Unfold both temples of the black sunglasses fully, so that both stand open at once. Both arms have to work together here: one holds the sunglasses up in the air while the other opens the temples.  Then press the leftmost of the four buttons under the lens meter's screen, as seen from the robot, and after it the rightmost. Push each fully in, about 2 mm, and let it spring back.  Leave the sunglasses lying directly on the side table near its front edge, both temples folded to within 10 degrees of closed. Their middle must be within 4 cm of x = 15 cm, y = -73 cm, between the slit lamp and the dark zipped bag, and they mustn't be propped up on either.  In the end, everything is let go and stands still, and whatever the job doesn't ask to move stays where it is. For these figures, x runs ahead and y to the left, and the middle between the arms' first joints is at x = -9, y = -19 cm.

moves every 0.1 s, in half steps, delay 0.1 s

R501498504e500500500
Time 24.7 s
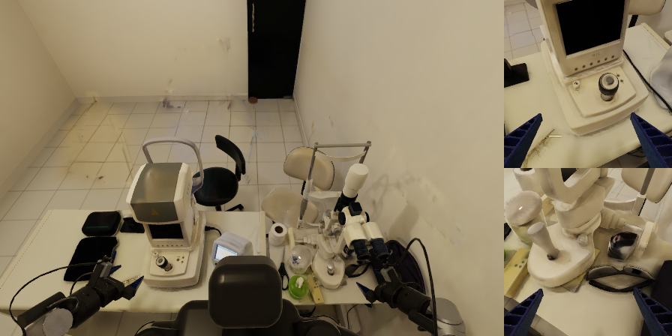C547 R610759340460558571588503547104e601678248 L382727339533556576592499460104e381688225

R502496518502506501500e501502504
R505490538505514505500e504502507
R505488554506520509500e505504513
R509486566507524511500e508504517
R511482571508530515500e508506519
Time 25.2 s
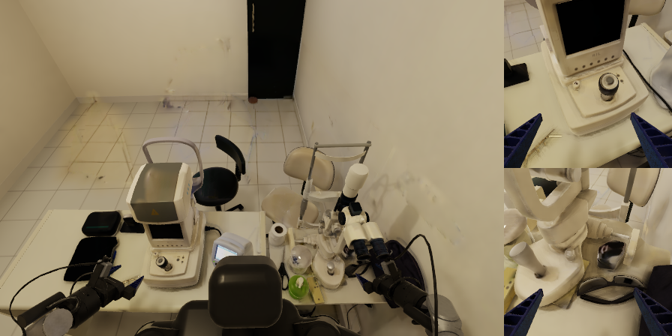C547 R612756350469553579594506533104e602679250 L382727339533556576592499460104e381688225

R514482575508534517500e508506519
R514486577507538519500e509504522
R515488572504542524500e510504526
R515494564500544527500e508504527
R517502554498544527500e508504527
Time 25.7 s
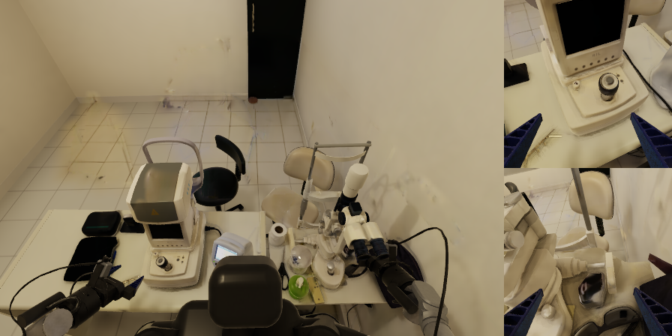C547 R618753367490546588597522500104e604679255 L382727339533556576592499460104e381688225

R514512542494544528500e509502529
R509522529490546529500e507500529
R504528516488546527500e506500527
R499536502484544526500e506498527
R493540489481540525500e504498526
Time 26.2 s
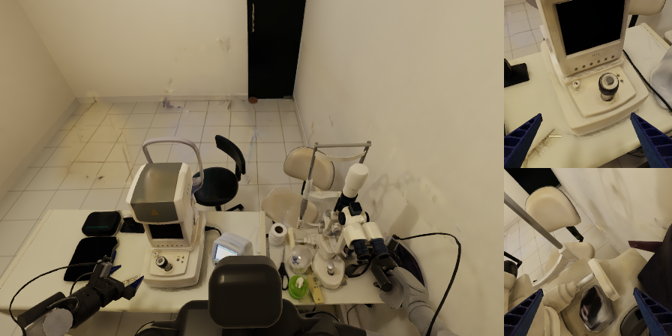C547 R622758375516554583578544456104e606680262 L382727339533556576592499460104e381688225

R489542478481538523500e504496524
R487540470480536519500e503496522
R483538465479532517500e503496520
R481532461481526515500e502496518
R481528461482522510500e501494514
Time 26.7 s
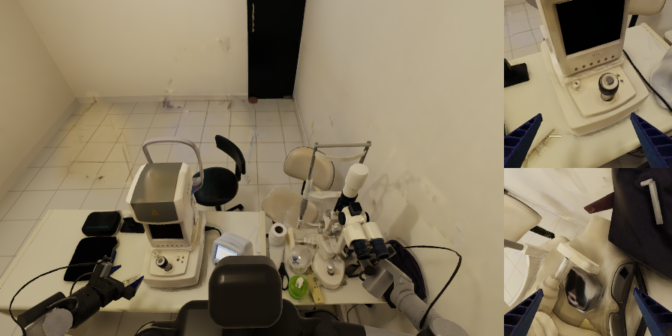C547 R620769366530574561546544423104e607679268 L382727339533556576592499460104e381688225

R484522467485518508500e501496514
R486514477489512505500e500498510
R492508485493506504500e501500506
R495502497e500500502
hold
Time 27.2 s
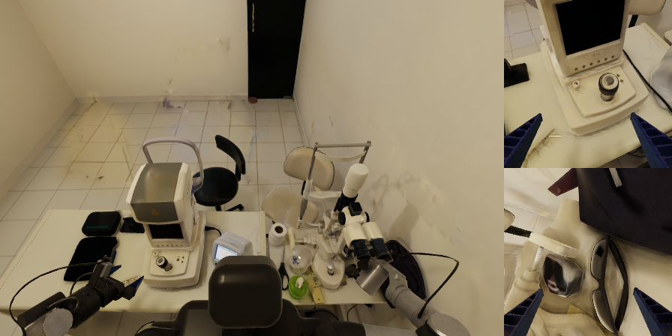C547 R617773360532580551536539415104e607678271 L382727339533556576592499460104e381688225

hold
hold
hold
R505506505500500500460
R510514508500500500460
R512518505500500498460
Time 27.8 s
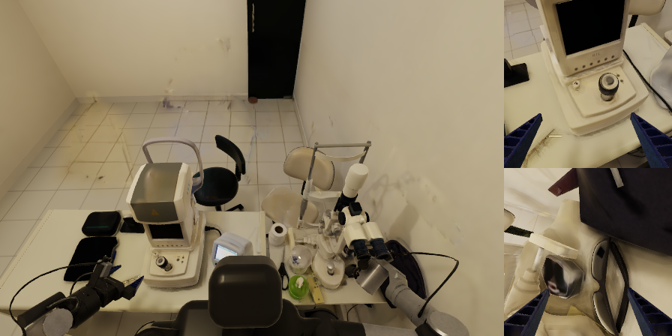C547 R618774361532580551536539416071e607678272 L382727339533556576592499460104e381688225

R512518505500502498471
R505512503500500500484
R505510503500500500495
R507514504
R507512504
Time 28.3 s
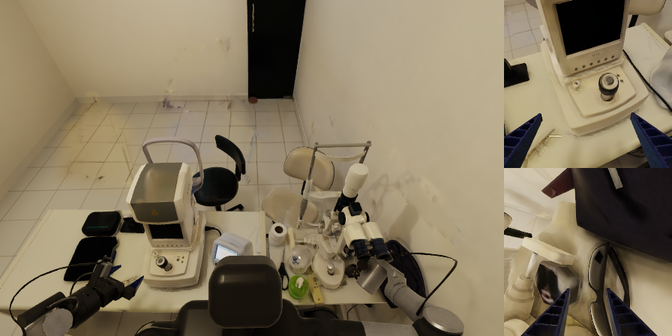C547 R620777362533580551536539415043e607679274 L382727339533556576592499460104e381688225

R505512503
R505512503
R505512503
R505510503
R502510501
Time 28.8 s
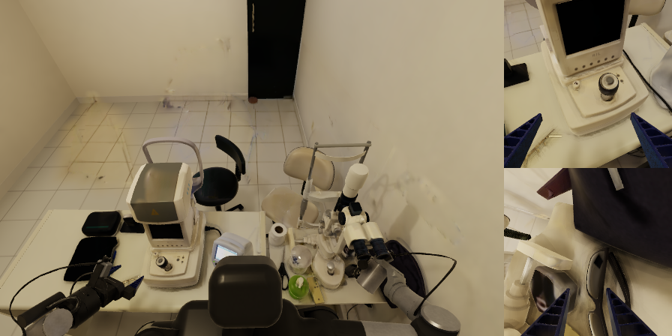C547 R622780363533580551536539415043e608682275 L382727339533556576592499460104e381688225

R500510502
R500510500
R502508500
R502508500
R500508500
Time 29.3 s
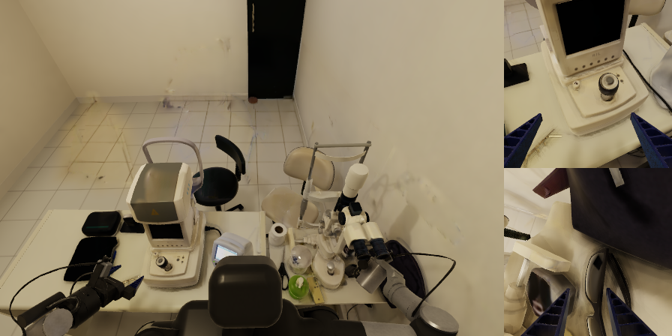C547 R622782364533580551536539415043e608684275 L382727339533556576592499460104e381688225

R500506500
R502506500
R502508500
R500508500
R500508502
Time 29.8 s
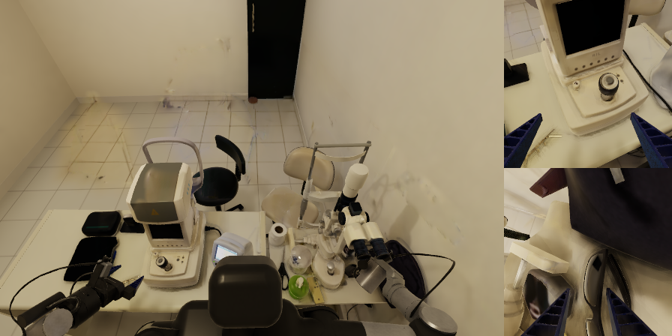C547 R622783364533580551536539415043e608686276 L382727339533556576592499460104e381688225

R502508500
R502508500
R500508500
R500506500
hold
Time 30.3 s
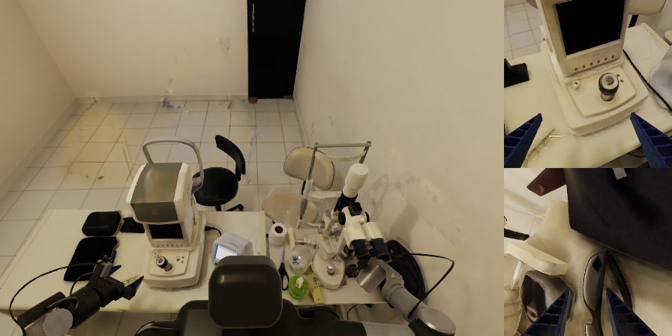C547 R622785365533580551536539415043e607688276 L382727339533556576592499460104e381688225

hold
hold
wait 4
R500500500500500500460
R500500500500500500460
R500500500500500500472
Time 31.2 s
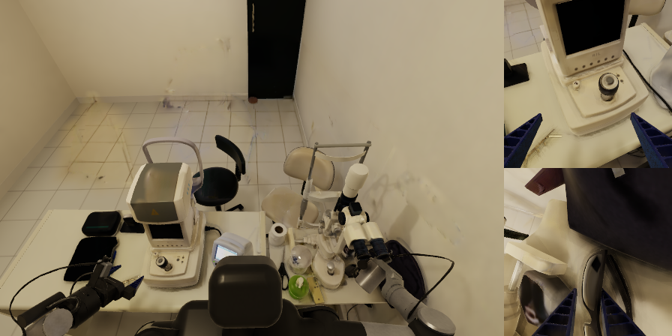C547 R622785365533580551536539415019e607688276 L382727339533556576592499460104e381688225

R500500498500500500490
R500504492498502500495
R500504492498502500495
R501504494498500500495
R501504494
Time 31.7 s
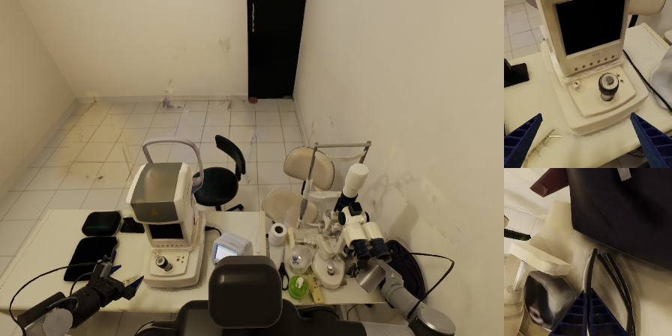C547 R622784365533579551536539416005e607688276 L382727339533556576592499460104e381688225

R501504494
R501504496
R501504496
R501504496
R501504496
R501504496
R499498496
R499494496
R495480497502498501495
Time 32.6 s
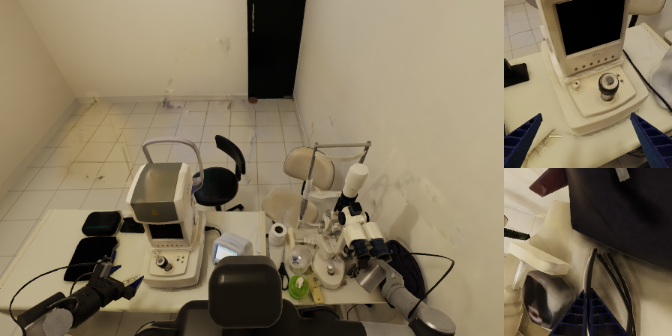C547 R622784365533580550536539415005e607685275 L382727339533556576592499460103e381688225

R490466500505494503495
R493454487507490503495
R495460481507490503496
R495454462507484504496
R495434446516478507496
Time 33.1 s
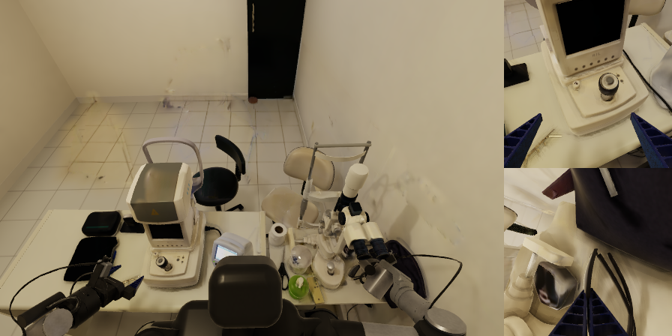C547 R621776360527579556541543420005e606675271 L382727339533556576592499460104e381688225

R501428434518476506496
R504450458511486504496
R507464476508490500496
R494468483509484504496
R494460465514476505496
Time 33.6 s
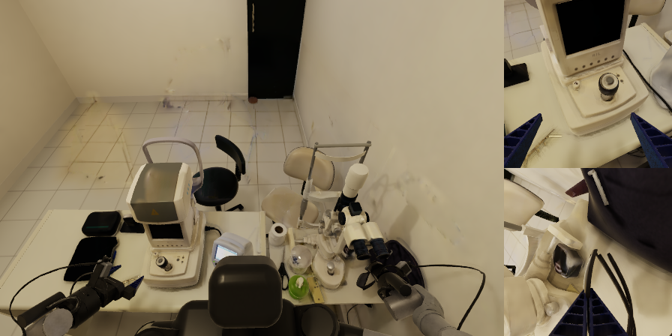C547 R621762348513572568550554433005e601660260 L382727339533556576592499460103e381688225

R490474474509480504496
R500496484
R496496507
R496496507
R497496507
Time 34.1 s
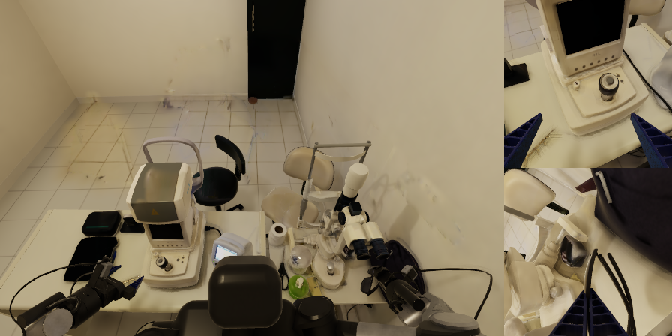C547 R620759344506570571555557439005e598652265 L382727339533556576592499460103e381688225

R497496507
R497498505
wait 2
R494496501503500503496e500500498
R487488499506504509496e497500486
R476480495510508514496e493500469
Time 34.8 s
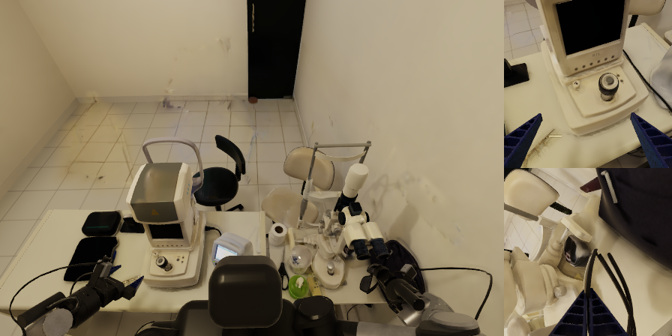C547 R619758345505568573553561440005e598652262 L382727339533556576592499460103e381688225

R461470493514510523496e489504453
R443464493518510533496e488510441
R428460492522510540496e486520431
R408458495526510549496e485534426
R388454498528510559496e483552420
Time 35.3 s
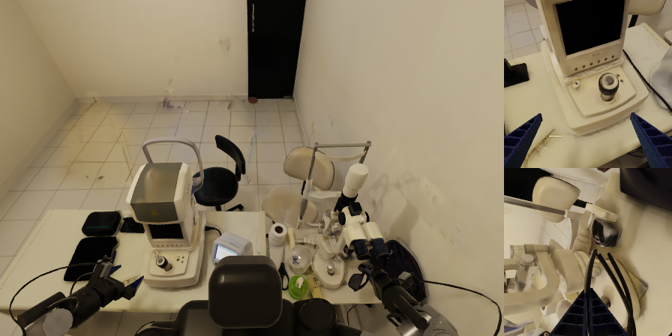C547 R603748343492554584524583449005e595658249 L382727339533556576592499460103e381688225

R369450502530506567496e482568422
R354440508532498573496e483584430
R347430512532492575496e482596441
R346418510532486575496e481604453
R349408505530480573496e482606465
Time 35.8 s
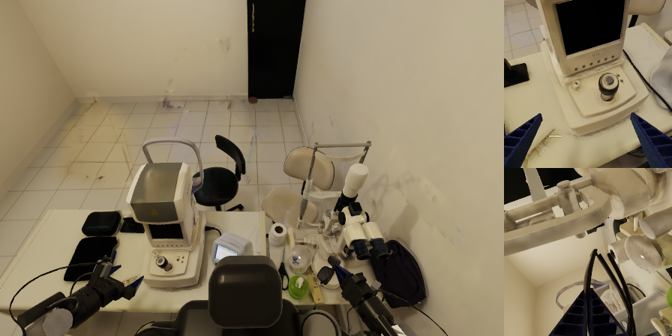C547 R569734344468519593470591471005e591675233 L382727339533556576592499460103e381688225

R362404500528478567496e481600480
R379404494526476558496e481592490
R402416486521476546496e483576498
R431434485517482535496e488556503
R461460491511490520496e493534504
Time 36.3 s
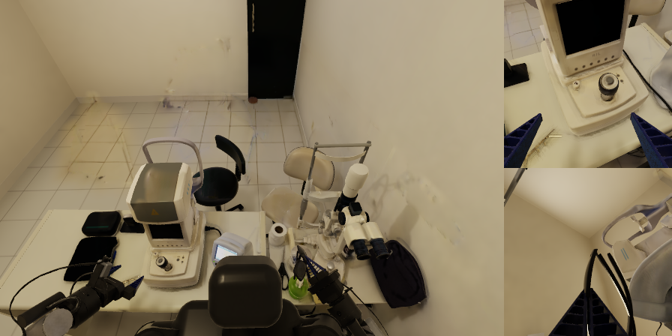C547 R537710343450475583430568478005e586698228 L382727339533556576592499460103e381688225

R485484495504496507496e496514501
R498496499
hold
hold
hold
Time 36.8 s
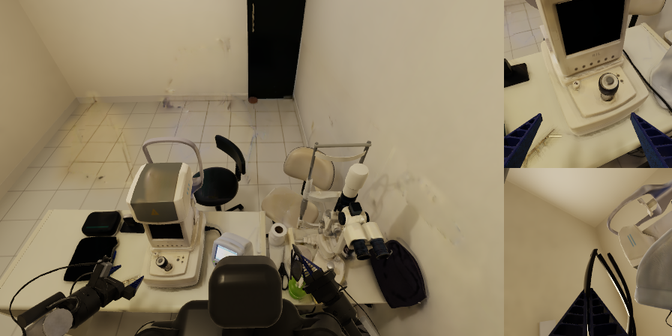C547 R535708342449472582429567478005e585702229 L382727339533556576592499460103e381688225

R500500502502500500496e500506502
R501496506506500499496e501516506
R501492512514502497496e501528514
R500486518519502495496e503542522
R500482525523502494496e503552528
R497478530529504493496e503560538
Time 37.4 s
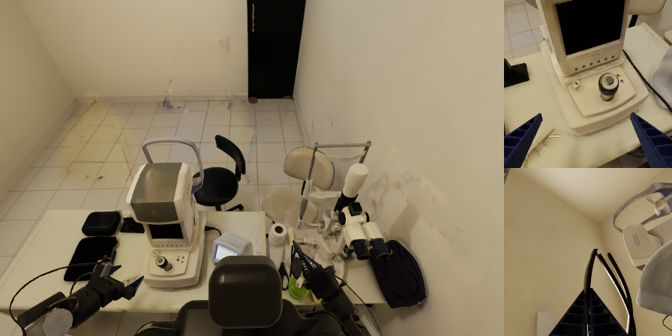C547 R535705345449465579431571487005e586708232 L382727339533556576592499460103e381688225

R493472532533504492496e501568549
R488466538535504492496e500572560
R485460541539504493496e499572572
R479456542541504492496e495572585
R473450543542504494496e491566594
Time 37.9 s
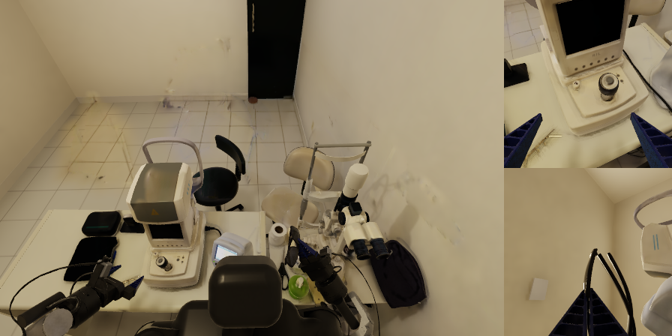C547 R532696355449443564437576517005e585726250 L382727339533556576592499460103e381688225

R467444543542504496496e487560604
R458438541544502496496e483552613
R451434538544502496496e479542618
R447430535542502496496e475530619
R441426528540502497496e472518616
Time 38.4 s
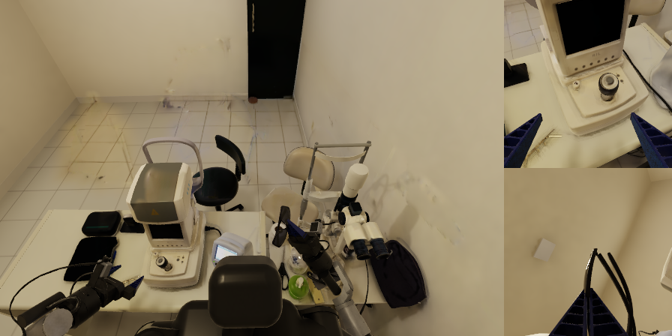C547 R521679365448425540441566547005e581738277 L382727339533556576592499460103e381688225

R439424521541502499496e469506614
R437426513539500499496e468496608
R436428507534500498496e466490599
R439432502531500499496e465484588
R444438497529500499496e469480577
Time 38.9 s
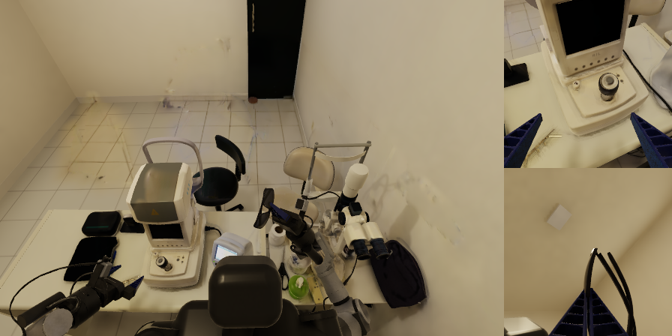C547 R506660368447416514443547567005e573738303 L382727339533556576592499460103e381688225

R449448493524500498496e472478566
R457458494520498497496e475480551
R468470495514498499496e482484537
R481482496508500500496e491490521
R491494498e496496507
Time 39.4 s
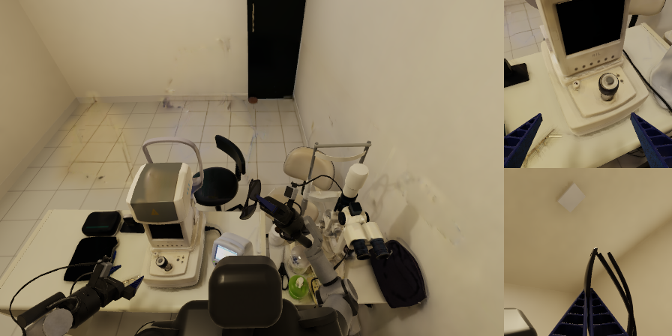C547 R497651367446416501443537574005e567734315 L382727339533556576592499460103e381688225

hold
hold
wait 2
L537472510489496488460
L574444517478492476460
L589434520476494477460
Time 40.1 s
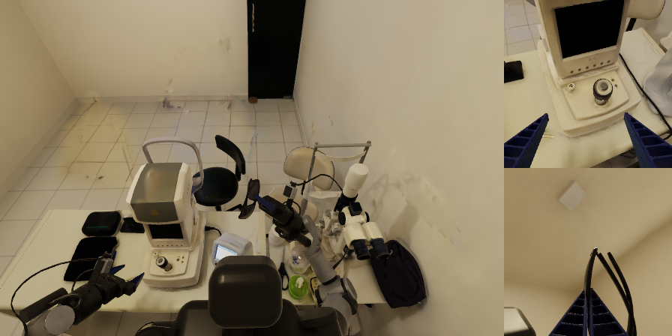C547 R496651367446416500444536574005e567734316 L388723340535558574593490464079e380684227

L585434521476494477460
L585434521474494477460
L587436521474494477460
L587434521477494479476
L583434521476492477494
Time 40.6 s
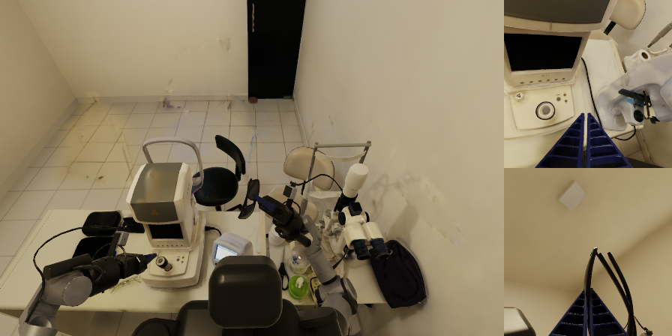C547 R496651367446416500444536574005e567734316 L411705346545564562589460477003e372666240

L583432521476492477500
L583432521476492477500e468484590
L585432521476494475500e465502605
L588426523479494474500
L588426523479492474500
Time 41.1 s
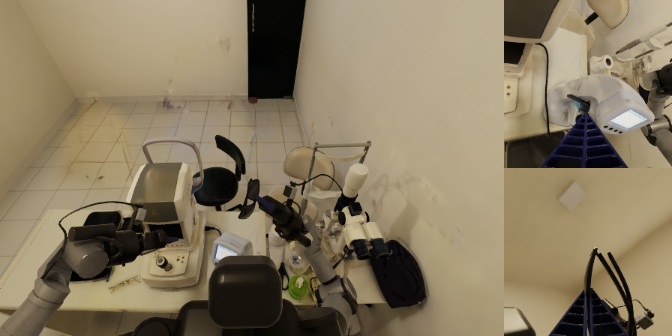C547 R496651367446416500444536574005e567734316 L433688351556566550577436498000e366659263

L588426523479494474500
L588428523478494474500
L586428523478492474500
L587428521478492474500
L587428521478492474500
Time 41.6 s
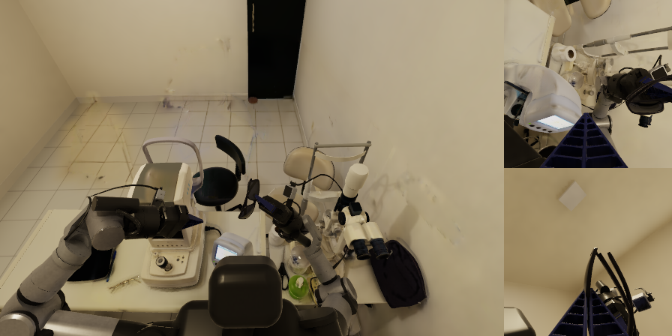C547 R496651367446416500444536574005e567734316 L459668358569561540556421523000e368655291

L588428523478492474500
L586426523477492473500
L586426523477492473500e549456542
L586428523475492473500e552452531
L547458516487494487500
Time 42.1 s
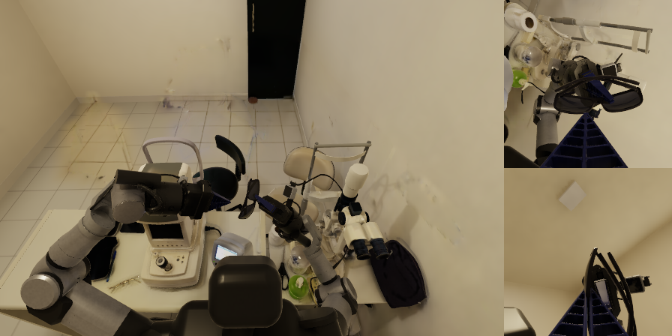C547 R496651367446416500444536574005e567734316 L480651363579552533536417543000e377649306

L512488505
hold
hold
hold
R492484492498504500496
R484468483498510500496
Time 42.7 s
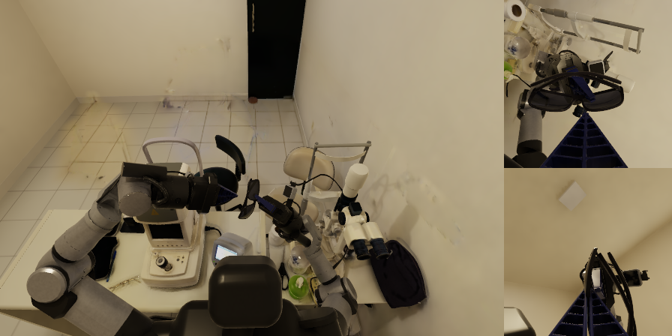C547 R496650367446416501444537574005e567734316 L483648364580550533532418547000e381646308

R478464476500506500496
R473466480
R474472484
R478476485
R481480488
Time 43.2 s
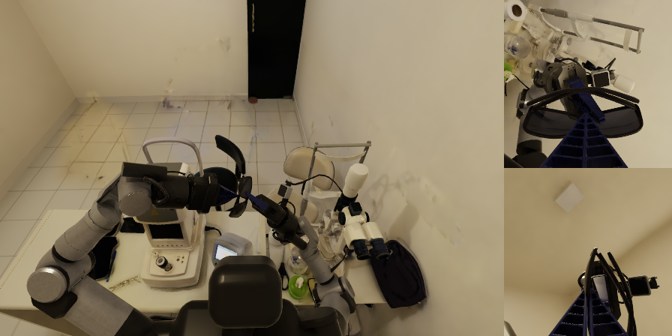C547 R489642363446416504447538576005e565734317 L483648364580550533532418547000e381646308

R482480486
R488482484
R493482481
R497490488
R501496494
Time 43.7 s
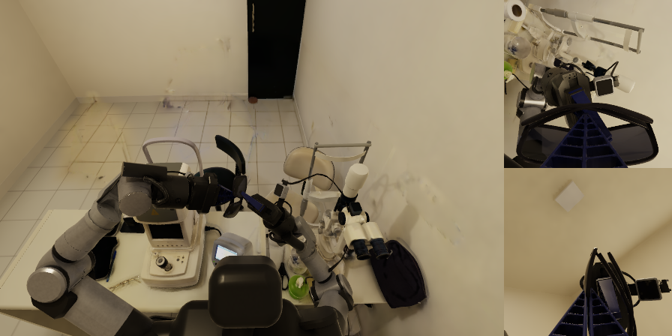C547 R486638360446416504447538576005e564733319 L483648364580550533532418547000e381646308

hold
hold
hold
L494504510500500500540
L490508519498500499540
L485510522498498499540
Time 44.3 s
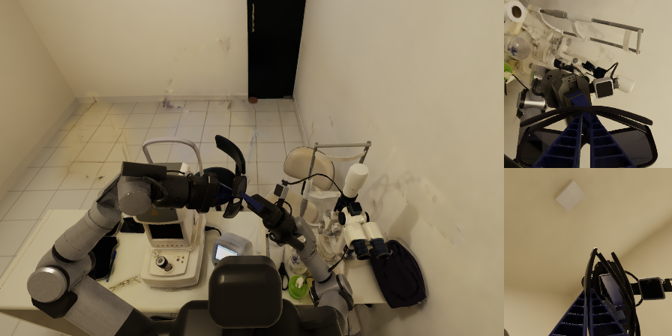C547 R486638360446416503447537576005e564733319 L482648366580550533532418547031e381646308

L483510523498498500540e499496494
L483508523500500500540e501494494
L481506523500498500540
L481504523500498498526
L483506523500500498511
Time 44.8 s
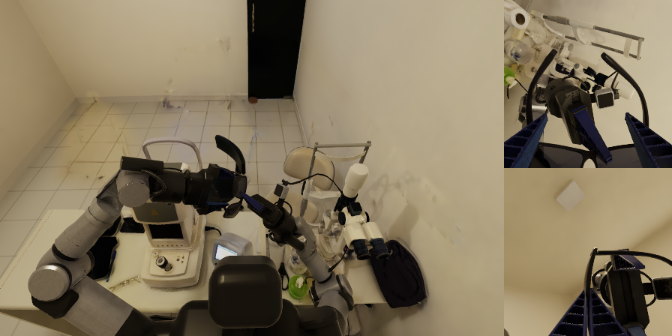C547 R486638360446416503447537576005e564733319 L479650371580550533532418547100e381646308

L481510523
L482510521
L484510518
L485510516
L491506514
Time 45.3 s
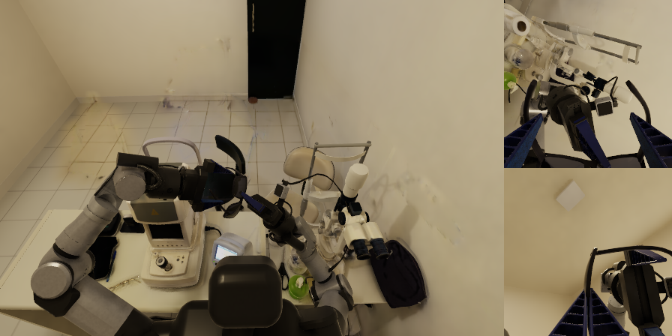C547 R486638360446416503447537576005e564733319 L474652376580550533532418547102e381647309

L493502512
L496500509
L500498508
L495492503
L487488497
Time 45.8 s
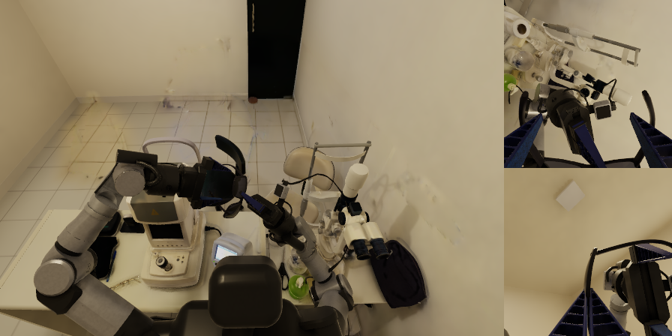C547 R486638360446416504447537576005e564733319 L473652378580550532532418548102e381647310

L467468483
L450450471
L443438466
L442440464
L444442470
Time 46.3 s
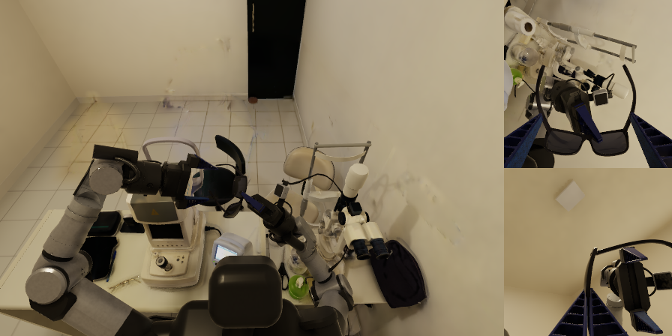C547 R486638360446416504447537576005e564733319 L463643372580551532533419548102e380647307

L448446473
L472466484
L492484494
hold
hold
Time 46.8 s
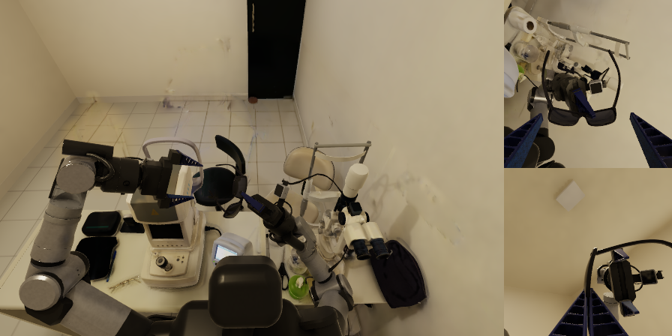C547 R486638360446416503447537576005e564733319 L455635368580550533532418548102e379645304

L500504498502502501500e497502497
L501520494508506506500e492506494
L502544489513510511500e485512487
L501568487516514517500e477516483
L503588479517518521500e475520479
L505604470520524522500e471524474
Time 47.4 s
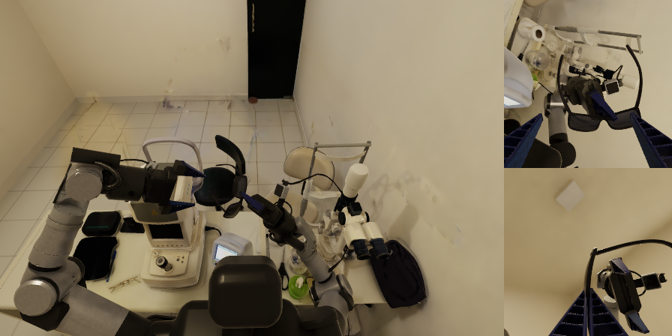C547 R486638360446416503447537576005e564733319 L456648364578555530546417532102e375648300

L504616458520528524500e470526470
L506624447520532524500e471526466
L508626437520536522500e473526463
L508624428517536519500e474528461
L510616420516536515500e476528460
